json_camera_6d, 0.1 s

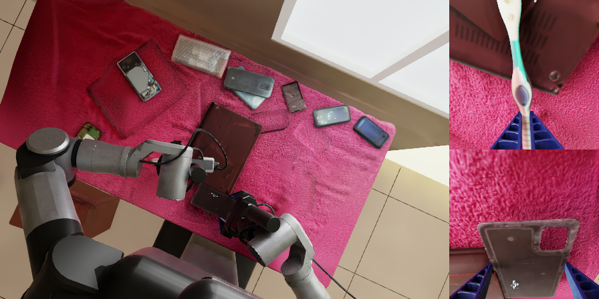R 6 178 1026, -33 -7 94, -45 89 -9, 72. L -156 35 1031, -11 -3 99, -8 100 2, 9. Camera 1075, -1 -5 -100
{"right": {"position": [0.006, 0.178, 1.026], "rotation": [0.829, 0.452, 0.328, -0.448, 0.889, -0.094], "gripper": 0.072}, "left": {"position": [-0.156, 0.035, 1.031], "rotation": [0.991, 0.079, 0.113, -0.082, 0.996, 0.023], "gripper": 0.009}}

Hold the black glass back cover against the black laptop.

{"right": {"position": [0.006, 0.178, 1.025], "rotation": [0.830, 0.451, 0.329, -0.447, 0.890, -0.093], "gripper": 0.060}, "left": {"position": [-0.156, 0.058, 1.030], "rotation": [0.987, 0.098, 0.128, -0.101, 0.995, 0.012], "gripper": 0.000}}
